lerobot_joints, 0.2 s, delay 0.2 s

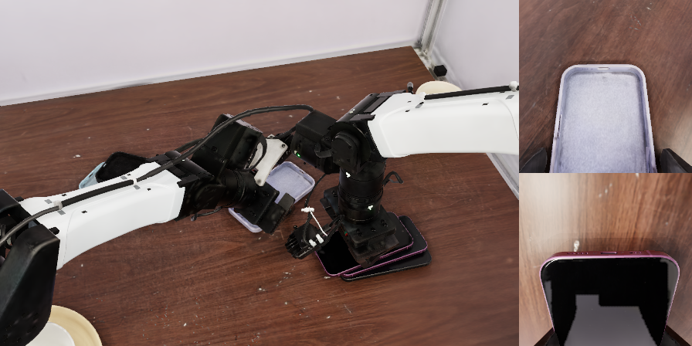R joints 34 107 69 -58 2 -64, 259 -234 32, -4 -8 -100, 99 14 -6, 71. L joints -53 150 124 -21 4 5, 392 -130 18, 35 -58 -73, -86 -51 0, 92. Camera -124 2 705, 63 -14 -76, -22 -98 0
{"right_j1.pos": 33.8, "right_j2.pos": 106.7, "right_j3.pos": 69.4, "right_j4.pos": -57.5, "right_j5.pos": 1.7, "right_j6.pos": -64.3, "right_grip.pos": 76, "left_j1.pos": -52.6, "left_j2.pos": 150.4, "left_j3.pos": 123.5, "left_j4.pos": -20.7, "left_j5.pos": 4.4, "left_j6.pos": 5.1, "left_grip.pos": 99}

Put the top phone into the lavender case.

{"right_j1.pos": 33.7, "right_j2.pos": 105.1, "right_j3.pos": 76.1, "right_j4.pos": -66.0, "right_j5.pos": 1.4, "right_j6.pos": -60.7, "right_grip.pos": 58, "left_j1.pos": -49.3, "left_j2.pos": 133.6, "left_j3.pos": 108.6, "left_j4.pos": -26.3, "left_j5.pos": -2.4, "left_j6.pos": -3.1, "left_grip.pos": 57}
